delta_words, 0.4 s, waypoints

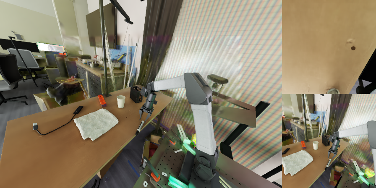R 61 398 421, -15 98 -12, 92 9 -39, 35. Camera 438, 5 43 90, 99 -12 0

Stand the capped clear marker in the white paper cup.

R right 3 down 25 near 2 tipnear 1 tipright 1 open 1
